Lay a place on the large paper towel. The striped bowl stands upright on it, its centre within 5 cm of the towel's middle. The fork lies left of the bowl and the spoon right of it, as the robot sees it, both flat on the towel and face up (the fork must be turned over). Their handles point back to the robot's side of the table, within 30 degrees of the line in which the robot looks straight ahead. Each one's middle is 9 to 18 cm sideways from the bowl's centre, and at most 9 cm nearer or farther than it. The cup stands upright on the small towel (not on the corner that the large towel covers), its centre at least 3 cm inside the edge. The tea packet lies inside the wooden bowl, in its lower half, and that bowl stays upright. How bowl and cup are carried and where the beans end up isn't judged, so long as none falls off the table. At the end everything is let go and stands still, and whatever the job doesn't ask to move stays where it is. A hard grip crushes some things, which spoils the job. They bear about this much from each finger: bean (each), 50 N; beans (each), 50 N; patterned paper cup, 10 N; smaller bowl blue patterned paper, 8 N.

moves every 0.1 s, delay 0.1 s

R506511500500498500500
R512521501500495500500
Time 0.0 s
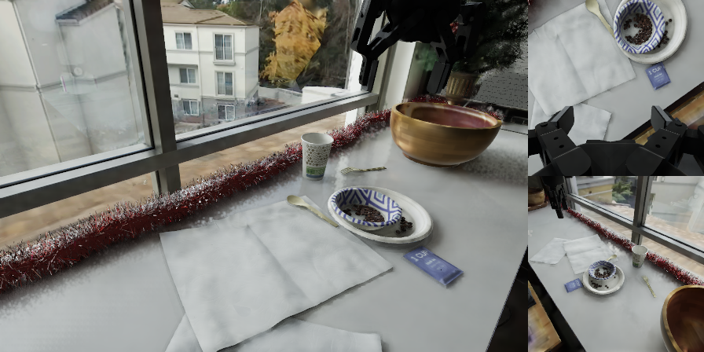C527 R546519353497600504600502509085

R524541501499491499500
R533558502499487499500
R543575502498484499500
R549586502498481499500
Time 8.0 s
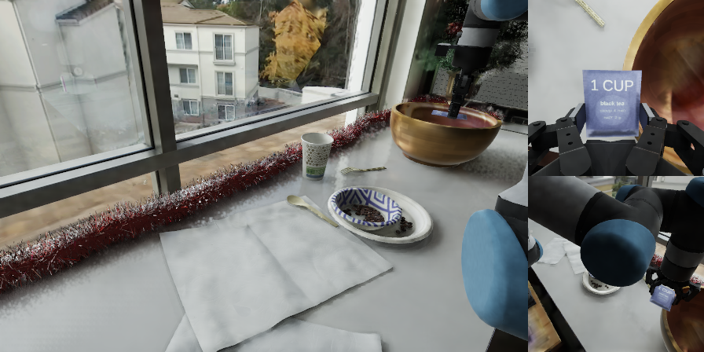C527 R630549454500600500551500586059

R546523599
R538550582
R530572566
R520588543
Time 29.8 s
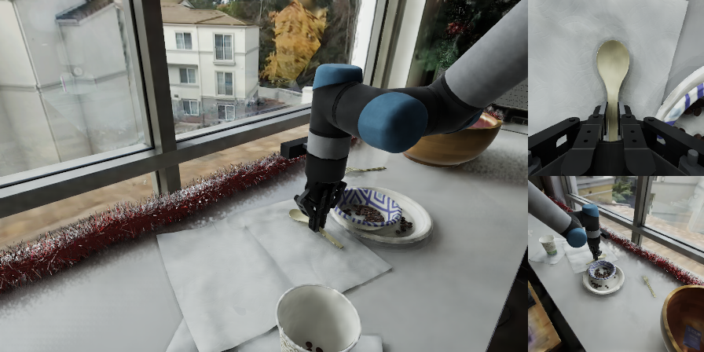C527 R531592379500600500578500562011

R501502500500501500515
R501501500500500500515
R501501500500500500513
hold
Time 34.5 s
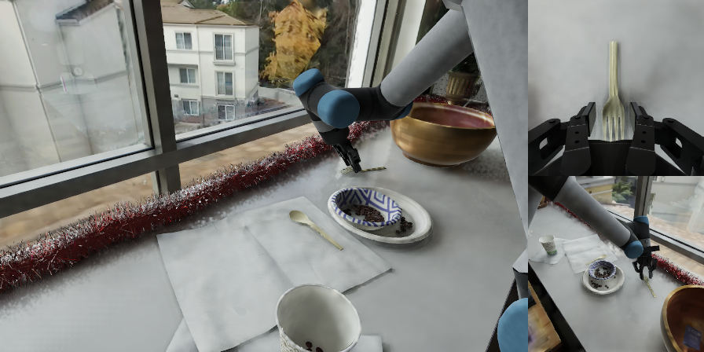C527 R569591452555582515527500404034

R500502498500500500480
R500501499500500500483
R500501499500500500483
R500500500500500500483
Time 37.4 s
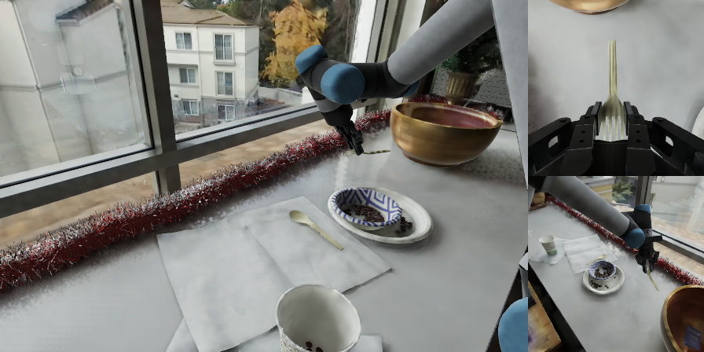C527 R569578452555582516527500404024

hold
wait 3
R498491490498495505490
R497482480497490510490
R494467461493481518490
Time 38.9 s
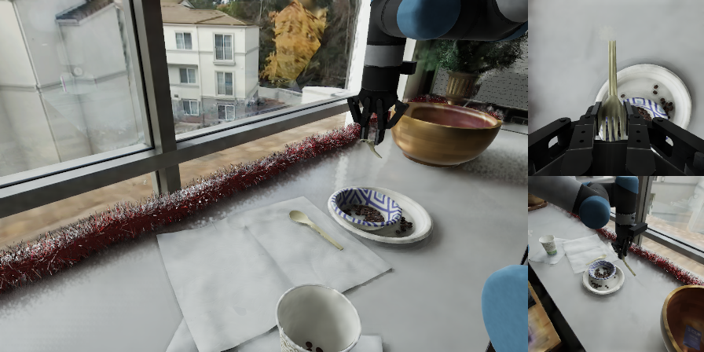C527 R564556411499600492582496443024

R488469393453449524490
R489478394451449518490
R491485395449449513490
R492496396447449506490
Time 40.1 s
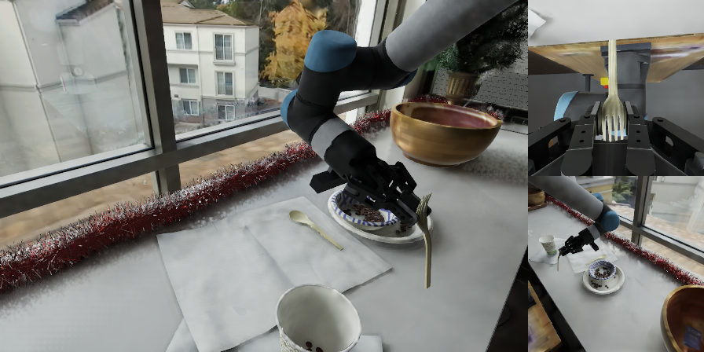C527 R559562340561524424578500562024

R488540492492488494490
R480532509497493498490
R475527521500497500490
R471524528505498505490
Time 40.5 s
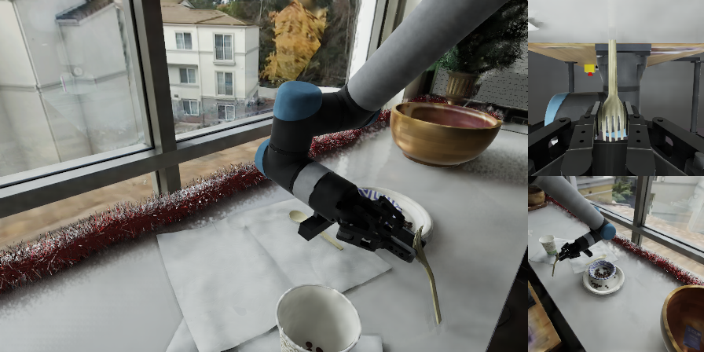C527 R556571337569515429571500570024

R469523532509499508490
R470522531515500515490
R472521529521500520490
R474522527529500528490
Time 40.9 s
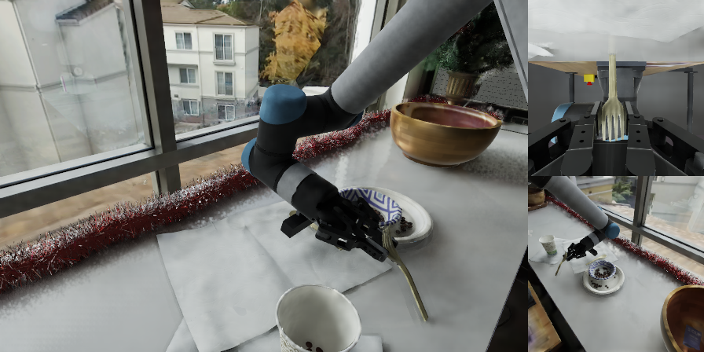C527 R549577344568525431571500570024

R475522527536500534490
R478522524541500540490
R480521522545500543490
R483521518547500545490
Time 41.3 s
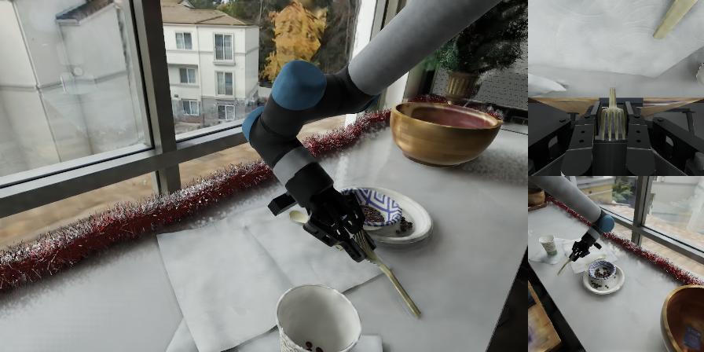C527 R544583349555562444571500570025

R486520516548500546490
R489519513546500544490
R492517510544500542490
R495513508537500535490
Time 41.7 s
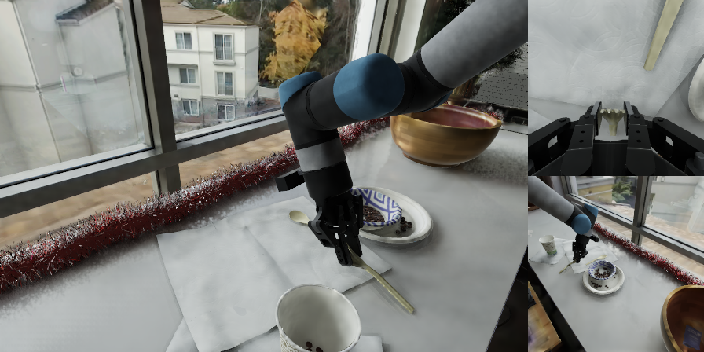C527 R541589352525593474571500570025

R496510506531500529490
R498505504521500520490
R499502503513500512490
R499499502507500507490
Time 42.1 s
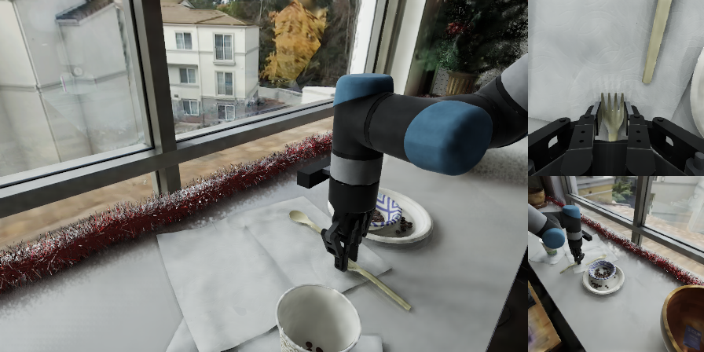C527 R540592353503600496571500570025

R499498502504500504490
R499498502502500502490
R499498502
R500498502
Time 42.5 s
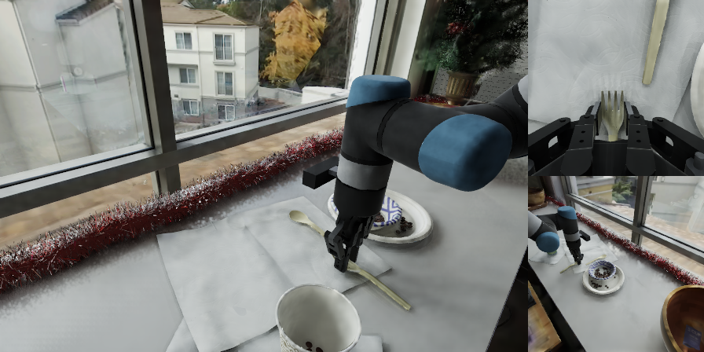C527 R540592353500600499571500570024

R500498502
hold
hold
hold
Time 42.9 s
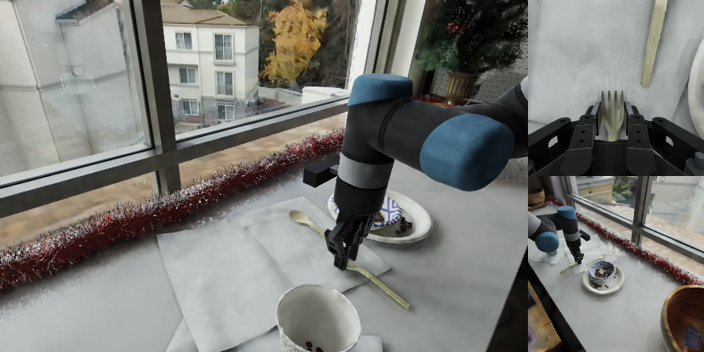C527 R540592353500600500571500570024

hold
R498487500
R497475500
R475468500500502500490
R453465499500503499490
R427473498499504499490
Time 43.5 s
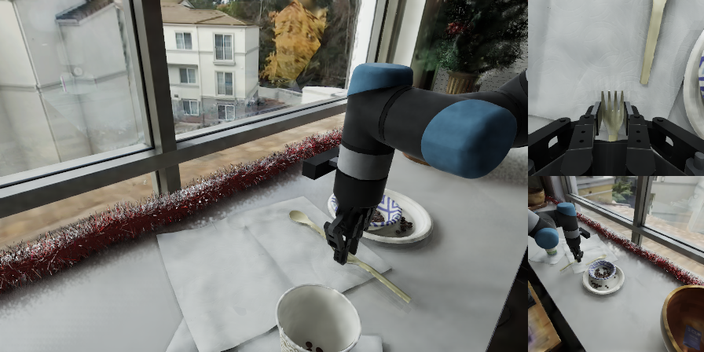C527 R538587354500600499572500570024

R408482498499505498490
R395490497498505498490
R388496496498506498490
R384499495498506498490
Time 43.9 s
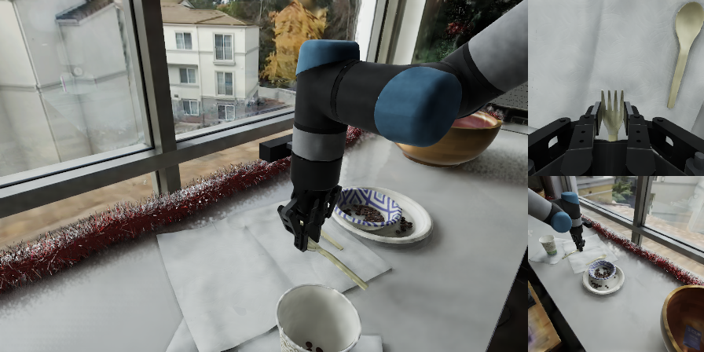C527 R515581353501600498575500567024

R383501494498506498490
R392508494498505498490
R403514494498505498490
R428525495498504498490
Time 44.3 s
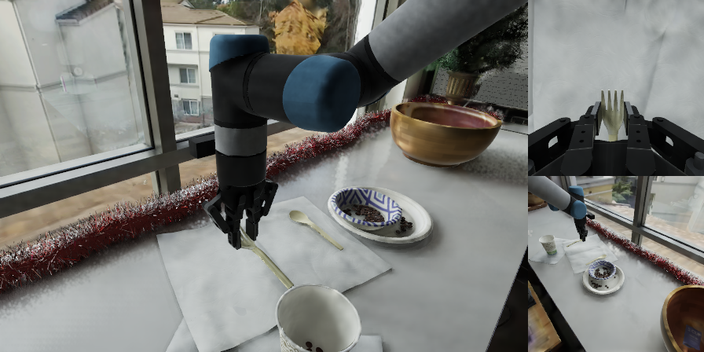C527 R489581353503600497578500563024

R450534496499503499490
R470535497
R484534497
R491525498
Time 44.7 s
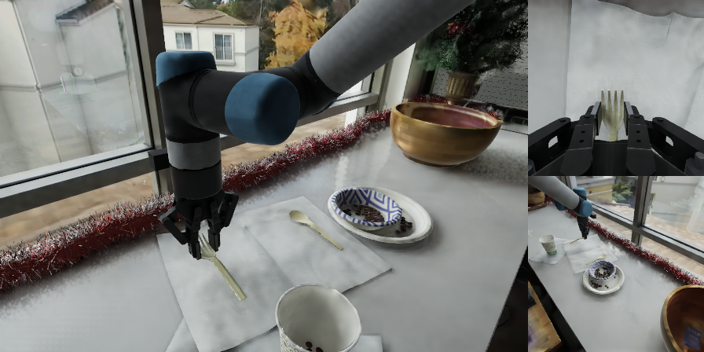C527 R478587352503600496579500561024

R496517498
R498511498499500500514
R499507498499500500510
R499505498499500500510
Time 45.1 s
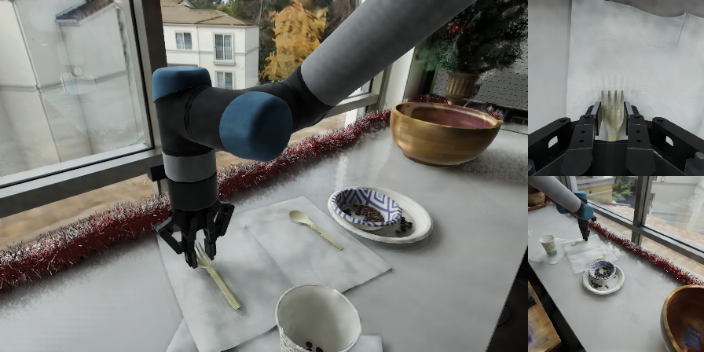C527 R476592352503600496579500561024

R500504498499500499510
R500504498500500499508
R500502499
hold
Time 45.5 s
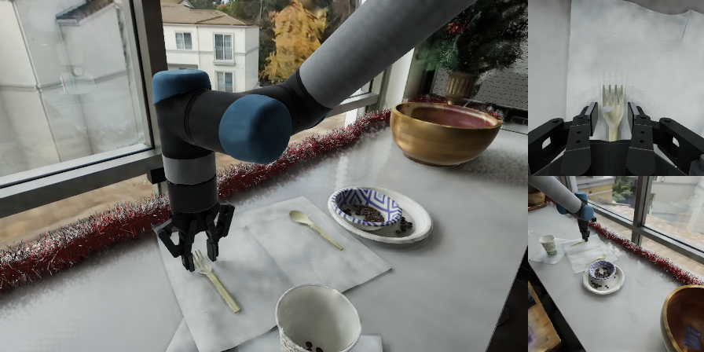C527 R476593351504600495579500561035

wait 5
R500487500
R500475500
R513460507498499503487
R526448515497499505487
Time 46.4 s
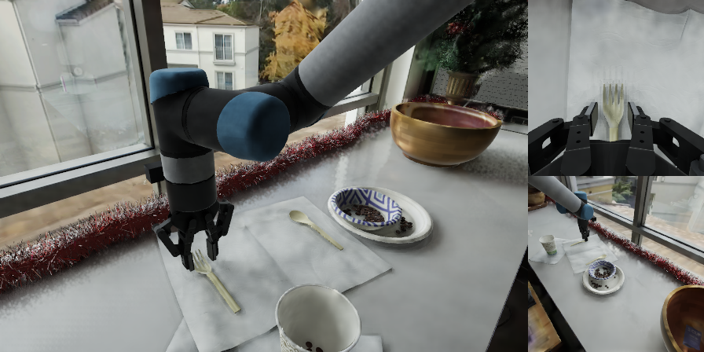C527 R476590351504600495579500561035

R548451528495498509487
R567459538493498512490
R582469545492498514494
R590476549491498515500
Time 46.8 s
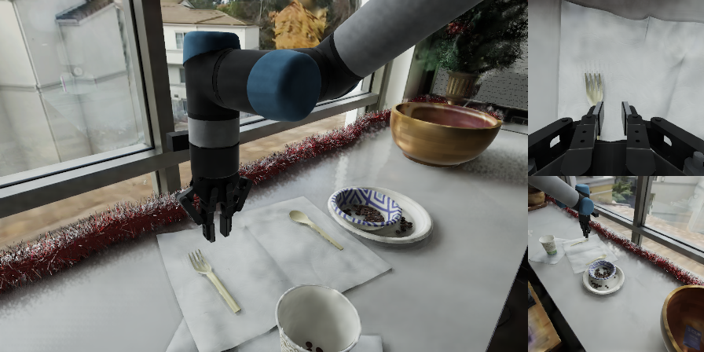C527 R488579359497600491578508562022

R595482551490498516500
R597485551490498516500
R598489552490497516500
R599491552490497516500
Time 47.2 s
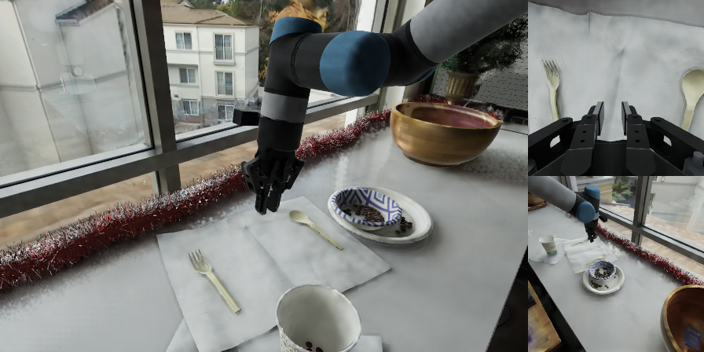C527 R510574372485597482575523562021

R599494552490497516500
R599496552489497516500
R599499552489498515500
R599500553489498515500
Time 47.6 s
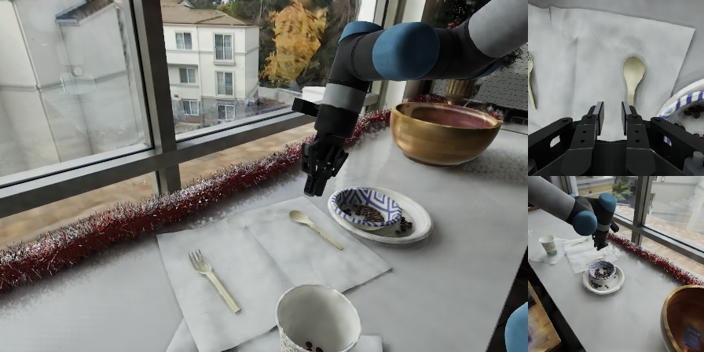C527 R534573385474593472569538561021

R599503553490498515500
R599505553490498515500
R594507550490497514500
R589508548491498513500
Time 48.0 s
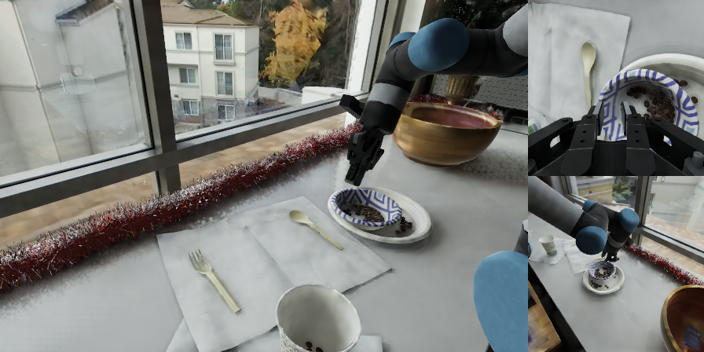C527 R557574398464586464563551558021

R574507539492498511500
R561507532494498509500
R542505522496499506500
R526504513497499504500
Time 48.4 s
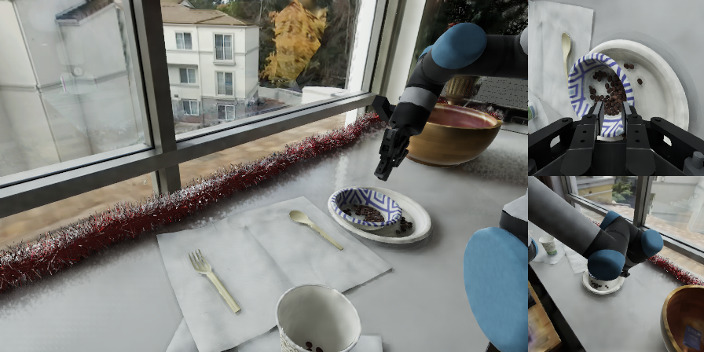C527 R574576408458580458557560556021

R515502507
R508502504
R504501502
R502501501
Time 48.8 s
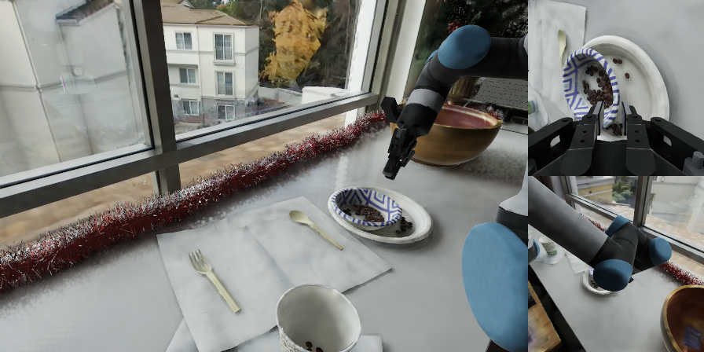C527 R577576410457579456556562555021

hold
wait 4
R495508495
R491517491
R487525486
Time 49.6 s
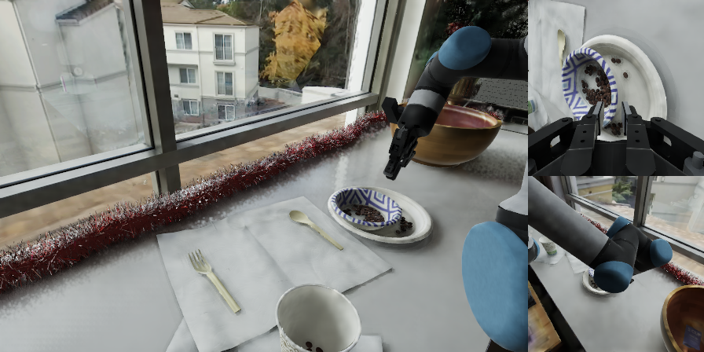C527 R577577409457579456556562555021

R483531483
R481532481
R481533481
R482529483
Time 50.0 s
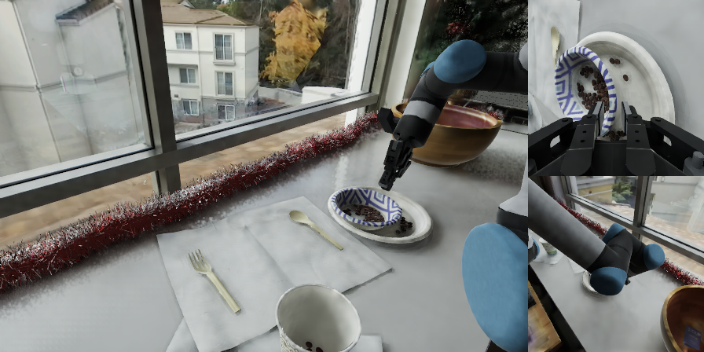C527 R574584406457579456556562555021

R484525485
R488518489
R492511492
R495506495500500501490
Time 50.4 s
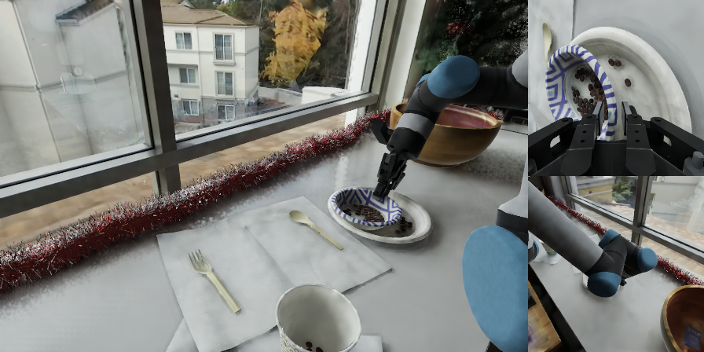C527 R571589403457579456556562555021

R497503496500500501490
R498502497500500501490
R498502498
R498499498497500503500
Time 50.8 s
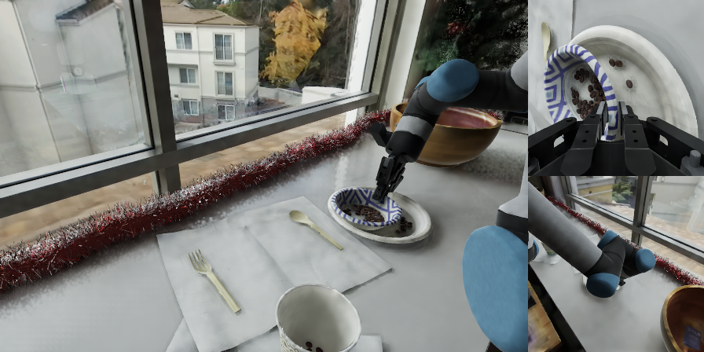C527 R570590402456578456556562556012

R498496498493500506500
R498491498491500508500
R498487498491500509500
R499480500493500508500
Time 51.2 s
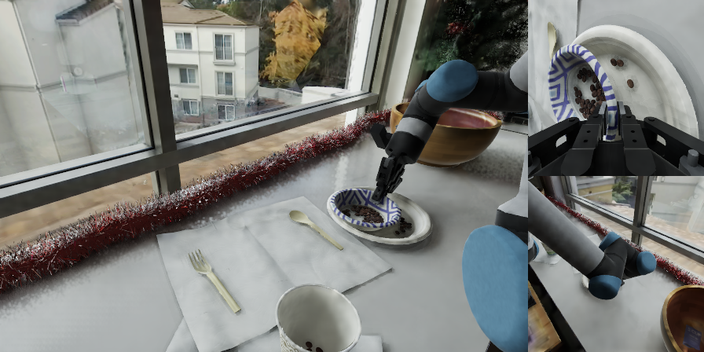C527 R569589401452574452552568552012

R500474500495500506500
R500470501497500503500
R501468502
R501473502
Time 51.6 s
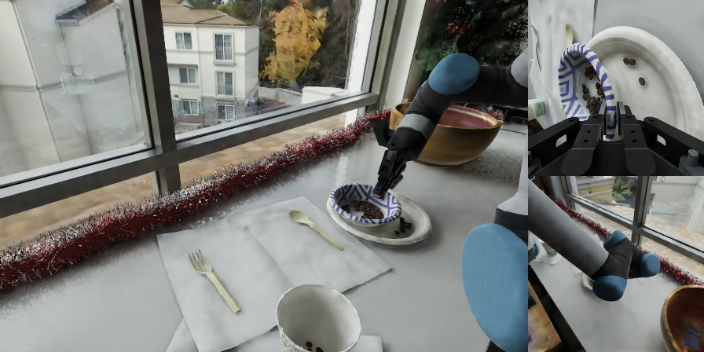C527 R569584401449569449549572549012

R501480503
R501487503
R501492503
R501494502
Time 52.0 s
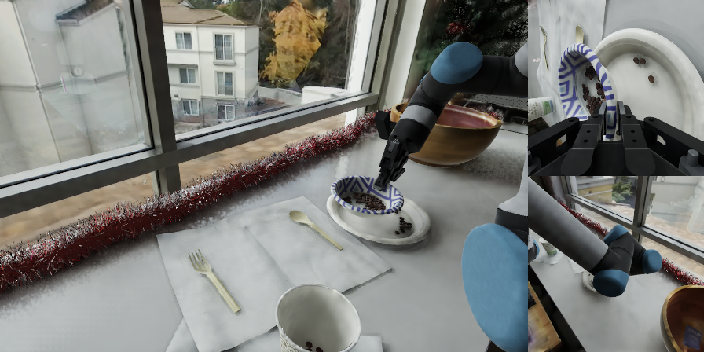C527 R569580401449569448549573548012

R501495502
R501496502
R501497502
R501498501
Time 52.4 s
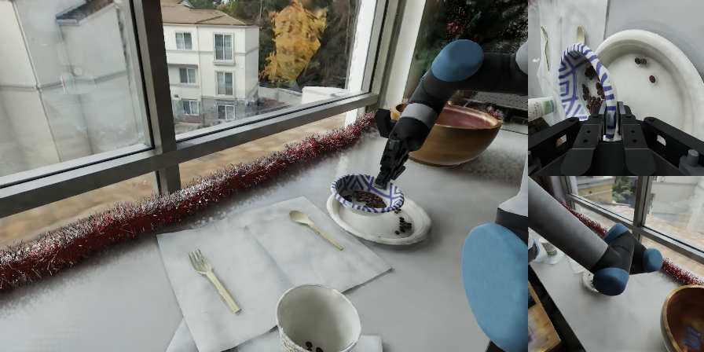C527 R569579401449569449549572549012

hold
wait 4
R491501494
R481501489
R466502481
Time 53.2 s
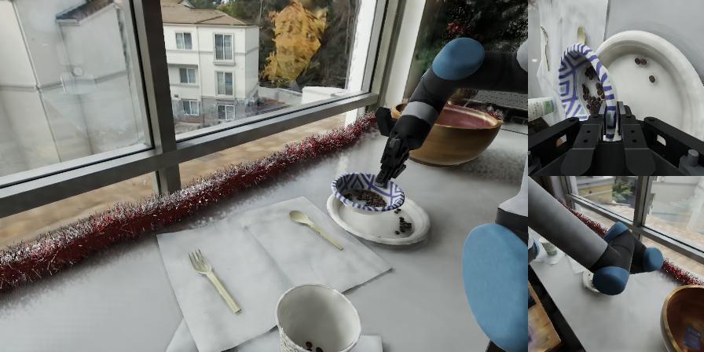C527 R569579401449569449549572549012

R453502473
R440502466
R432501461
R426501458
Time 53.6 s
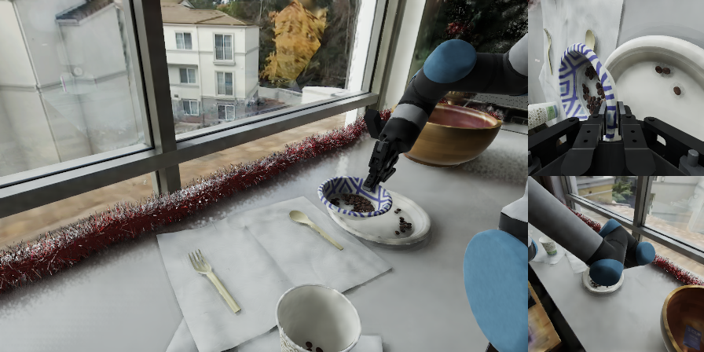C527 R557579395449570449549572549012

R423501456
R422501455
R421501454
R424502455
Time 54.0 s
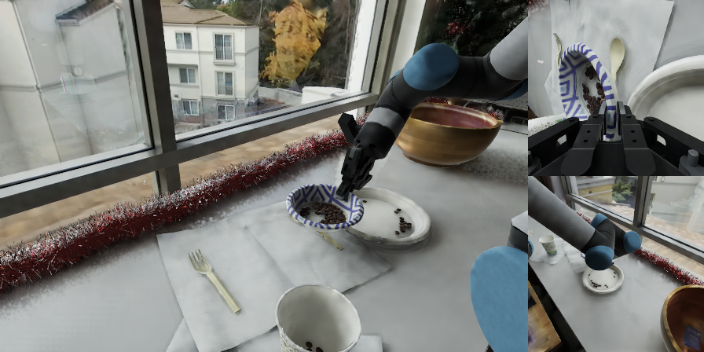C527 R539579384449570449550572549012

R426503457
R437511463499500502500
R448519469498500503500
R464525477
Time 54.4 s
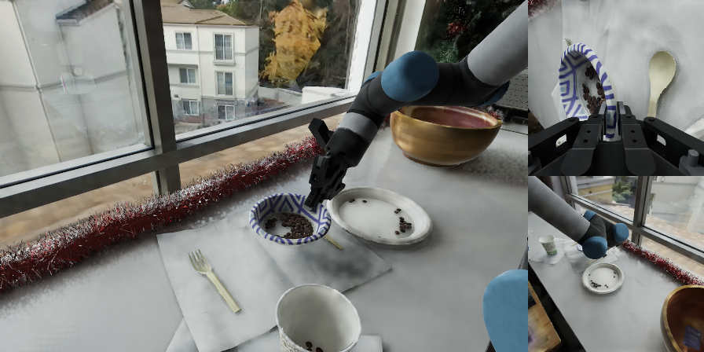C527 R523580375449569449549572549012

R477530484499500501500
R487528490502500497500
R493524493506500493500
R496518495509500490500
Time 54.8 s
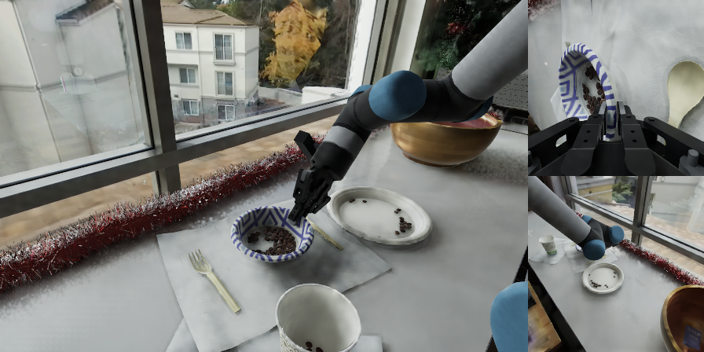C527 R518586372449570450549572549012

R498513496510500488500
R498508497508500491500
R499505497506500494500
R499503498503500496509
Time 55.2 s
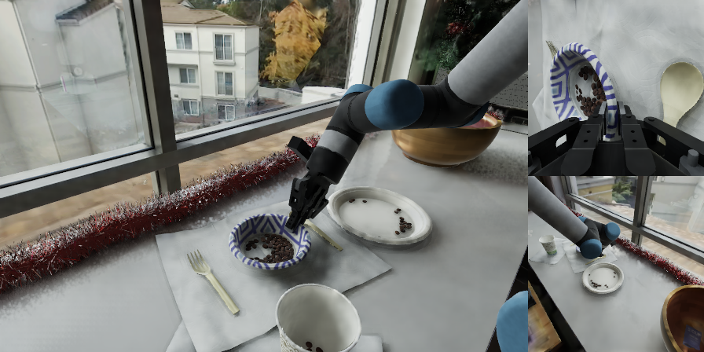C527 R517589372455577456555563554012

R499502497502500498509
R499501497501499499509
R499501497500499500509
R499501498
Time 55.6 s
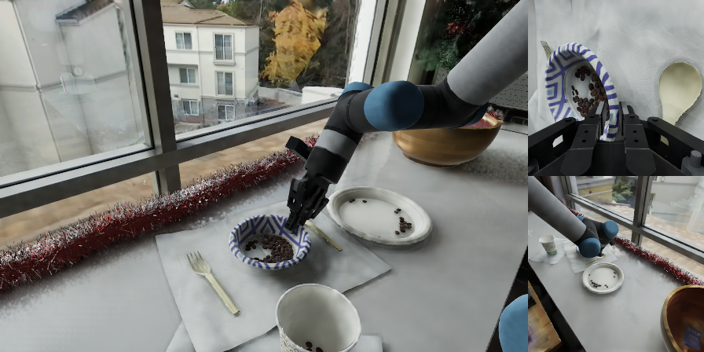C527 R517590372456579457556561555021

hold
hold
hold
hold
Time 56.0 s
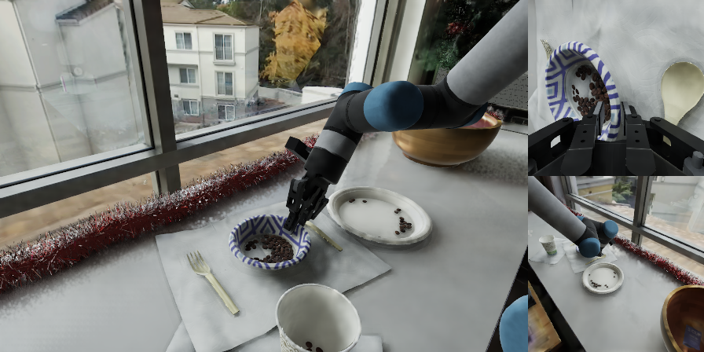C527 R517590371456579457556562556021

R506489506
R512478512
R520455520502501497540
R526435526505501495540
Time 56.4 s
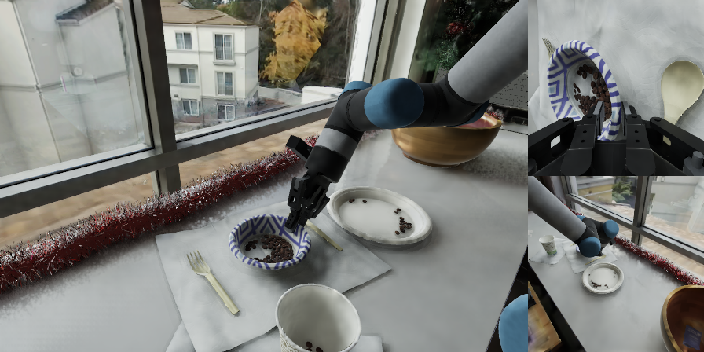C527 R519587372456578456556562555021

R525418526511501489540
R522408523516500484540
R517415517517500483540
R513426513516500484540
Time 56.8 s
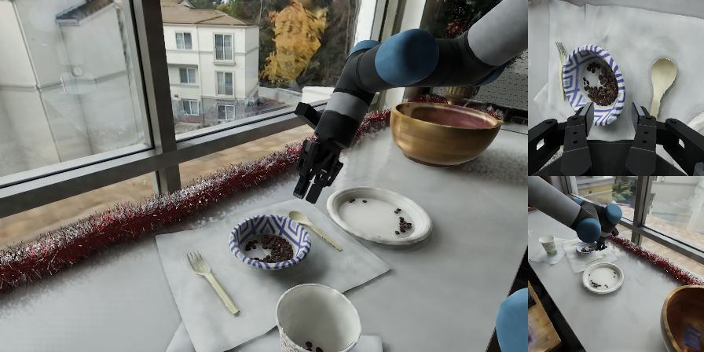C527 R524568378464586463561552560057

R508447508512501489528
R505466505508501493524
R503480503505501496519
R502489502503501498508
